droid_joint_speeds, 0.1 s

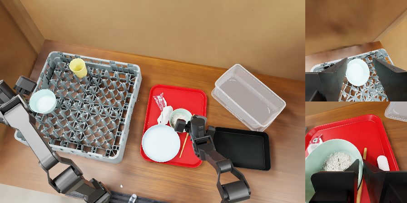R joints 24 109 45 21 7 24, 416 -90 42, 72 18 -67, 4 -98 -22, 4. L joints 52 98 97 -39 -1 -25, 296 632 304, 46 61 -65, 89 -33 32, 50. Camera 22 31 1158, 38 7 -92, 19 -98 0

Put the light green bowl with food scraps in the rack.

[-0.16, -0.40, -0.01, -0.27, -0.05, -0.11, 1.00, 0.00, 0.00, 0.00, 0.00, 0.00, 0.00, 0.42]
